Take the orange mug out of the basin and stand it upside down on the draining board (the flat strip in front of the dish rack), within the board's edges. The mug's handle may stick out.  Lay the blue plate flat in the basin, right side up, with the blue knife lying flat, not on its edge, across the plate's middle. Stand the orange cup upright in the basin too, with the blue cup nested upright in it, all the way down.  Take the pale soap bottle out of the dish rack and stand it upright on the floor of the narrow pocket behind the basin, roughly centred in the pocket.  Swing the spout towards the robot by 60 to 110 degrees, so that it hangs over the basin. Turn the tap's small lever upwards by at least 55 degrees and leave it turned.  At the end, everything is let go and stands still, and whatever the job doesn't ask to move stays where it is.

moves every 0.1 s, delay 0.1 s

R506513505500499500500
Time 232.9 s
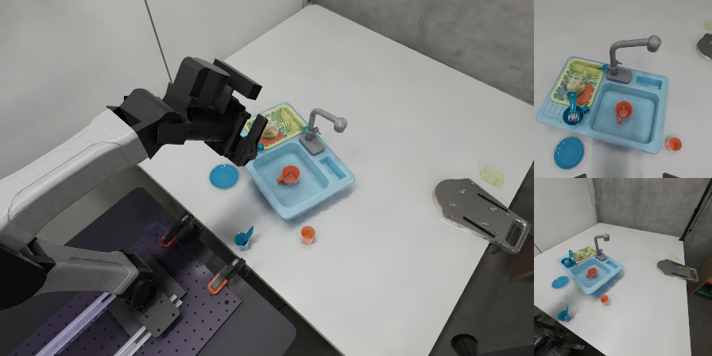C557 R486632354551568553572499431074

R511526510500497501500
R515539515499496502500
R511541512497496503500
R513547513497496504500
R515547515498495503500
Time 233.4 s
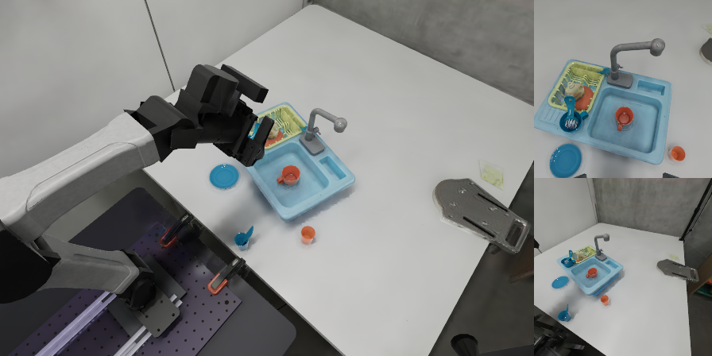C557 R490638358551566555574499433074

R517549516499495502500
R519552518499494502500
R519551520500494501500
R519546520501494500500
R518547519501495500500
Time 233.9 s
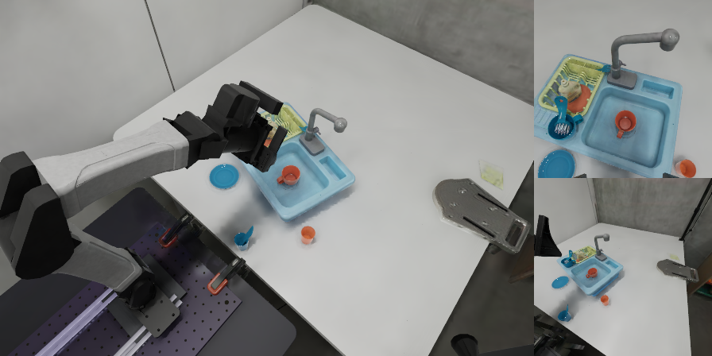C557 R498652365549566558577499436074

R518549518501495501500
R517551516500495501500
R515554515500494502500
R513555515500494502500
R513554515500494502500
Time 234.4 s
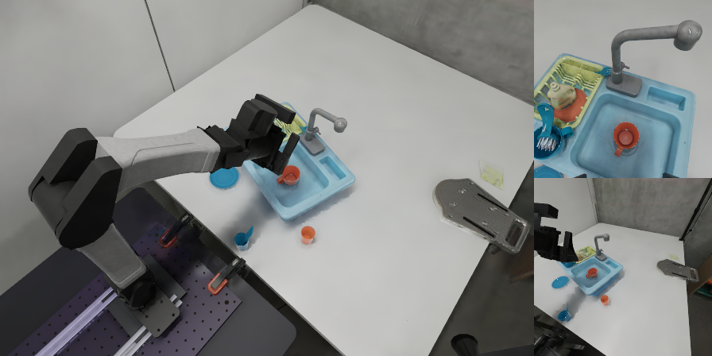C557 R505665371547564561579499439074

R515552517500495501500
R516549517500495500500
R517543517501496499500
R515528514501497499500
R513522512502497499500
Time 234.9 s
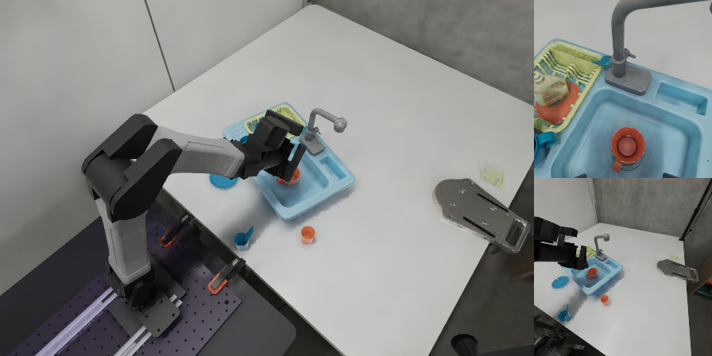C557 R510682377544565562582500443074

R511519509501497499500
R508524506
R504529502498498502500
R502529501498498503500
R502525501498498503500
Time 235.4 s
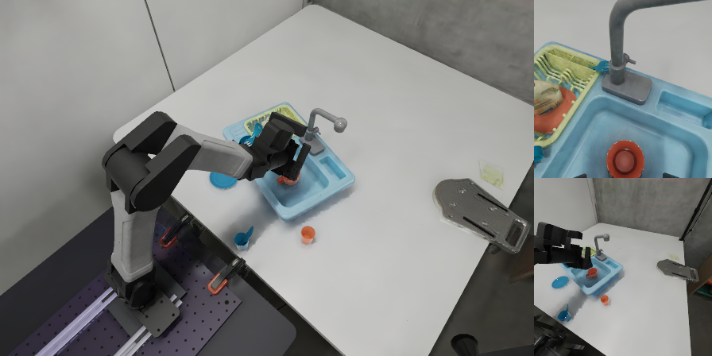C557 R514686381544563564583498444074

R503522501499498503500
R502522500499498503500
R502523499499498503500
R500523499498499503500
R499521498498499503500
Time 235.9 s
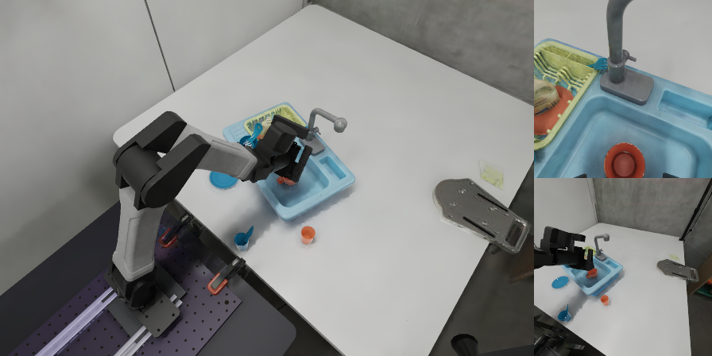C557 R515690382544563564583499445074

R499518498498499503500
R498516498498499502500
R498516498498499503500
R497517497498499503500
R497517497498499503500
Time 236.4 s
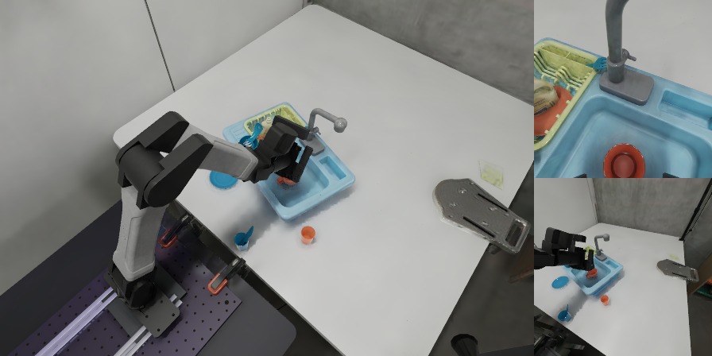C557 R515690382544563565583499445074

R497516496498499503500
R498511497
R499504498
hold
hold
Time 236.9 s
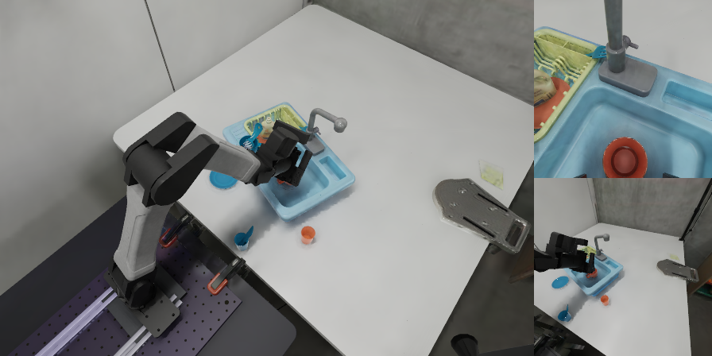C557 R515694382542565564584500445074

hold
R506510508501499499500
R512517515502498497500
R516522519503498496500
R511514514503498497500
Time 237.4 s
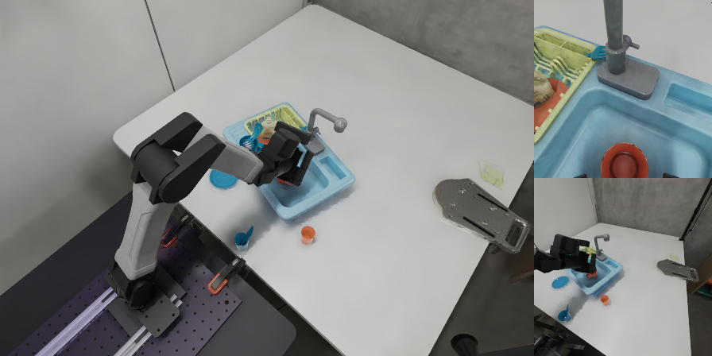C557 R517698384541564565584500446074

R507509511502499498500
R506505509502499498500
R506507509
R503511506
R501512504500499500500
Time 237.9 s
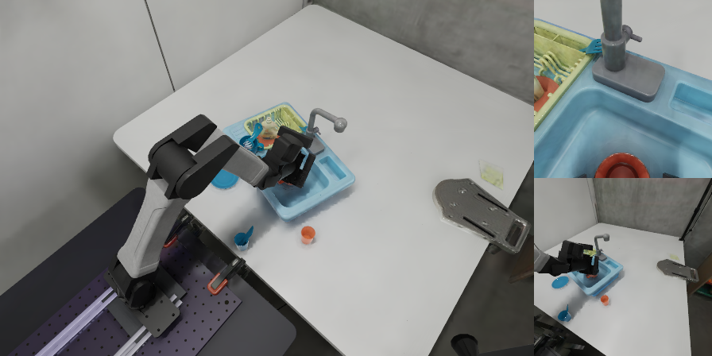C557 R519705386541563566585500447074

R501509504
R502505505
R502503505501500500500
R501503504
R500504503
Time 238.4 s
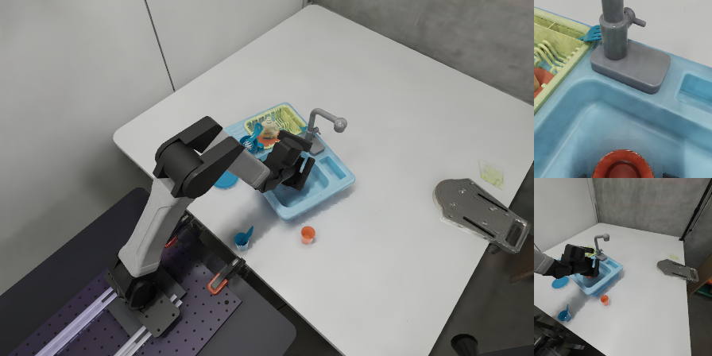C557 R519708386540564565585500448074

R499504502500500500500
R499504501
R499503501
R499503502
R499502502
R499502501
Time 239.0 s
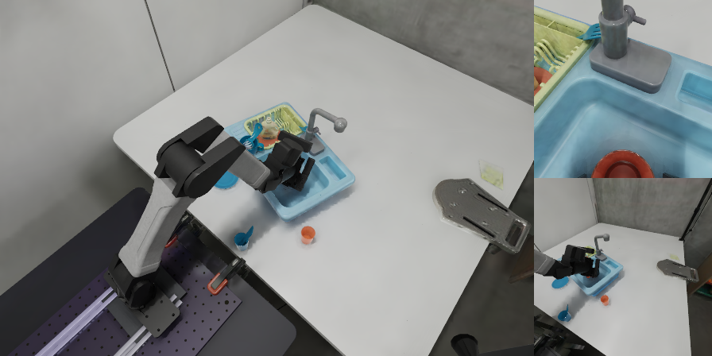C557 R519709386540564565585500448074

R499502501
R499501502500500500495
R499500502500500500495
R500500501500500501490
R501499500500500500490
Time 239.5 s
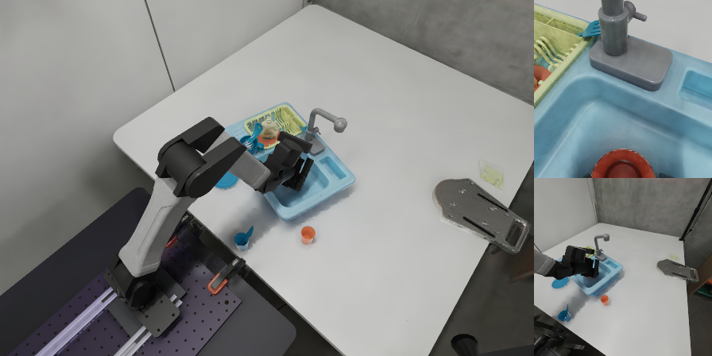C557 R519710386540564565585500448066

R501499500500500500490
R499500500499500501490
R499500500499500501495
R499500500499500501490
R499502498499500501495
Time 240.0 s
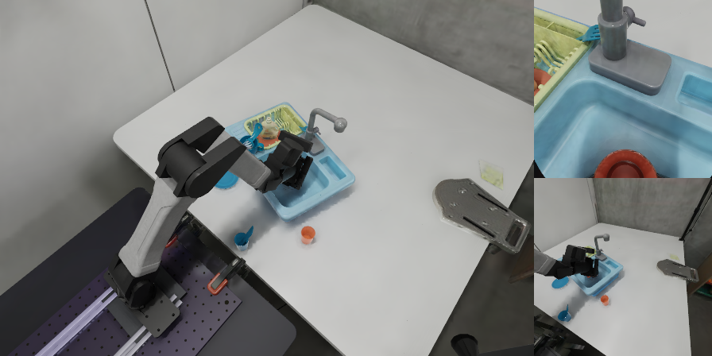C557 R519709387541563566585500448056

R498503497499501501495
R498503497499500501495
R497503497499500501505
R498503497
R497503498
R497503498
R498502498
R498502498
R498502498
R498502498
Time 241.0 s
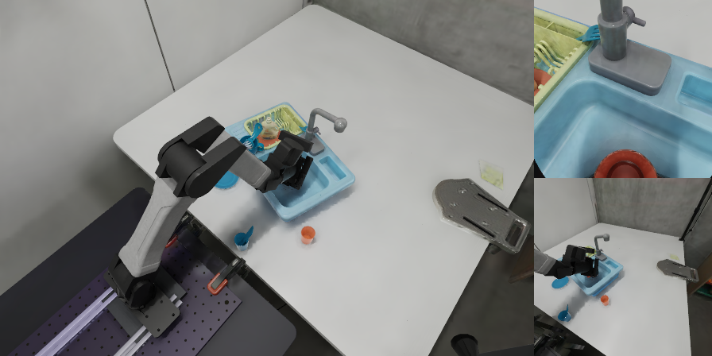C557 R519709387540564566585500448056

R499502498
R499502498
R498501499
R498501499
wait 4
R500476502499500499500
R500452504499499498500
R493435505495496494500
R490420510493493488500
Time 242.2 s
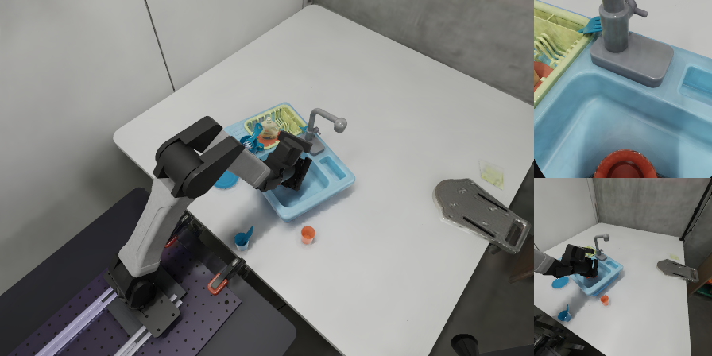C557 R517707385538567563585501448056

R484418515490489483500
R479426513487487481500
R477437508484487481500
R477444502482487482500
R478447500481487482500
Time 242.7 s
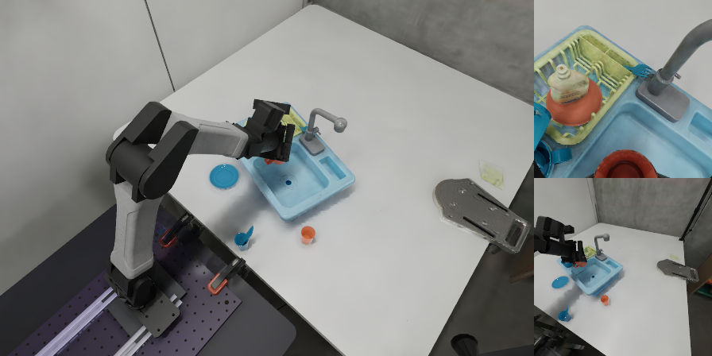C557 R506685390537570561592482465056

R479447500481487482500
R478448501482487481500
R476449502483486481500
R474455502483486481500
R473459503484486481500
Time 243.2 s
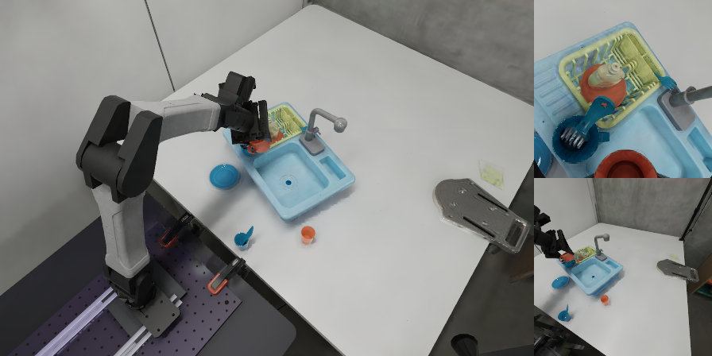C557 R493675392537578551592462492056

R472468504484485482500
R471475505484485482500
R473484506485486484500
R474493508486487485500
R484497507489491487500
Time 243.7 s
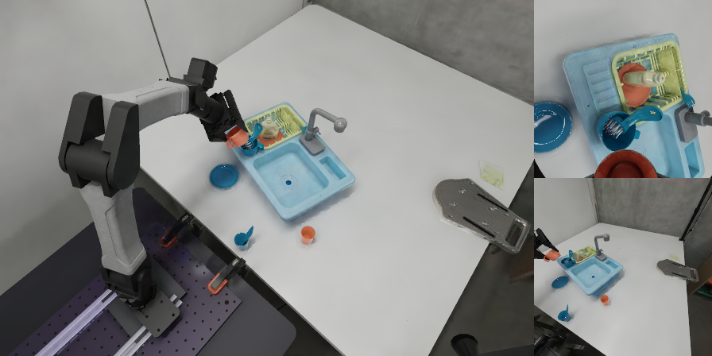C557 R478672394538582542583450523056

R484506508488491488500
R481512509487490488500
R482509510489491489500
R477509513490489489500
R476508514490489489500
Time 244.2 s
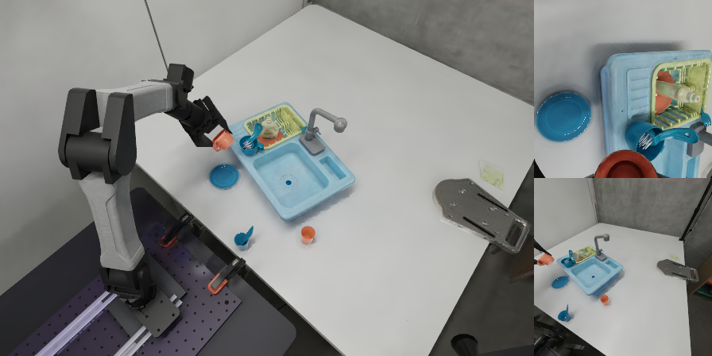C557 R467679396541585534573448544056

R481506515492490489500
R478508515491490489500
R476510514490489489500
R479507514491490489500
R476509514490489489500
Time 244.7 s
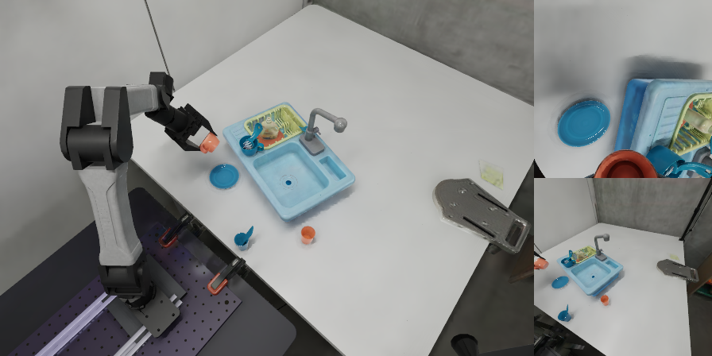C557 R455687399543586528560450562056

R474510513490488489500
R478508513491490490500
R475510512490489490500
R474512513489488490500
R476510513491489490500
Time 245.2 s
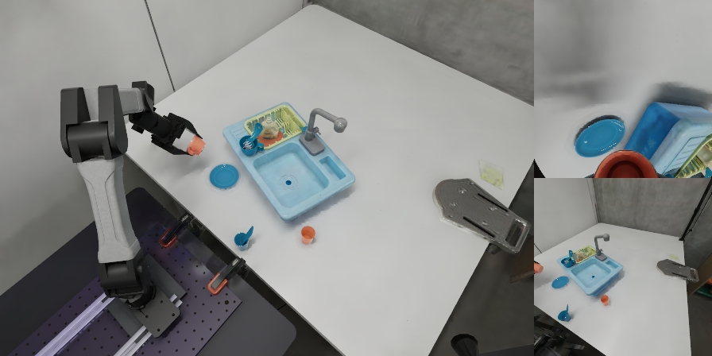C557 R444695402547586522546456577056

R473512512490488491500
R472513511489488491500
R474512512490489491500
R476518509489489491500
R480521505488490491500
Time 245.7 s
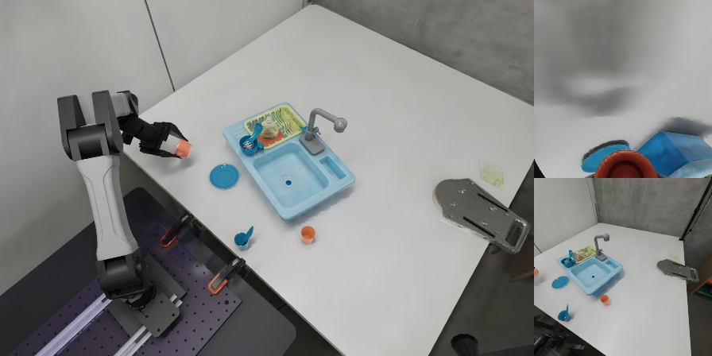C557 R431704406550585517530465589056

R487517503490493492500
R495516499492495493500
R500511497494497494500
R502509498495497495500
R501509501497497496500
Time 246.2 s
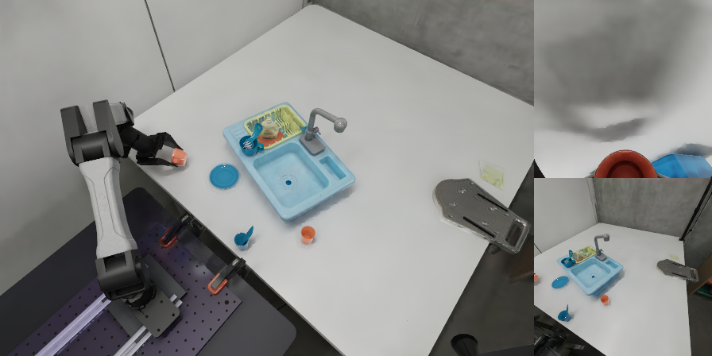C557 R427714404554584509522476594056

R500507503498497496500
R499503505500498496500
R499501506500498497500
R499501506500498497500
R500501505500498497500
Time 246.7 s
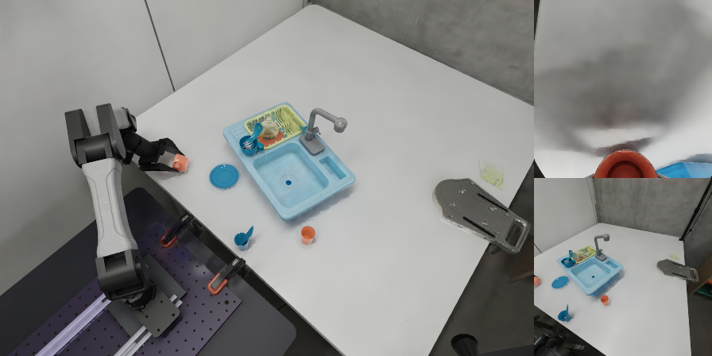C557 R428718402555583505521480596056

R500501505501498497500
R500502504500498497500
R500502504500498497500
R500502504500498497500
R499502504
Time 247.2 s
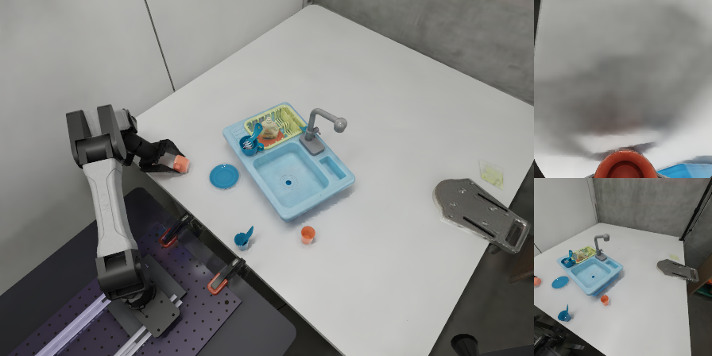C557 R428719401556583504520481596056

R499502504
R499502504
R499502505
R499502504
R499502504
R499502504
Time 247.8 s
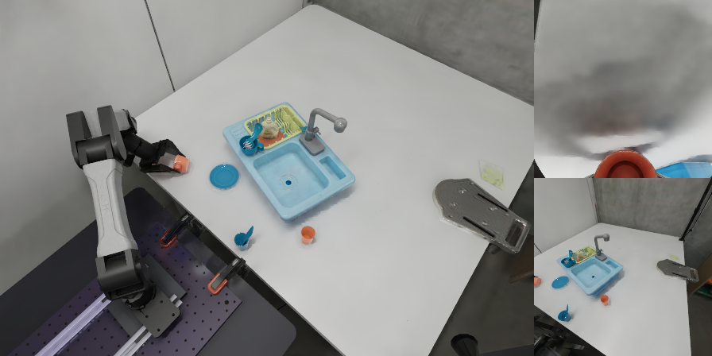C557 R428719401558581504519481596056

R499502504
R499501503
R499501502
hold
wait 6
R499501501501500501518
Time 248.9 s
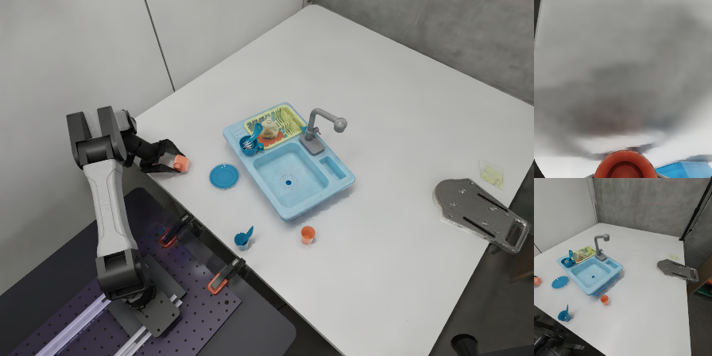C557 R428719402558581505518481597056

R499501501501500501518
R499501500501500501512
hold
R500498498
R501498497
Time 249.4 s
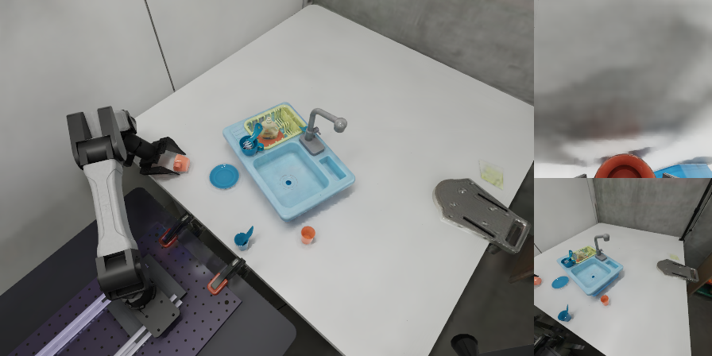C557 R428720403557582506518480596074

R501498497
R490477499500503503500
R479456501502505506500
R477439503505510510500
R479426504507515513500
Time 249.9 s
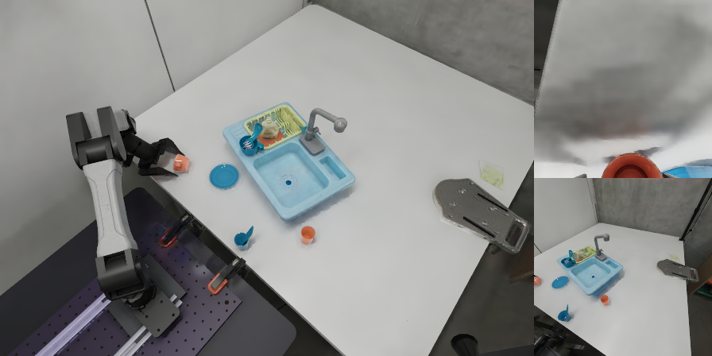C557 R426719401555583503521482596074

R486422505509518517500
R493426502509520518500
R500446496508520520500
R505464493507519520500
R507480491508518521500
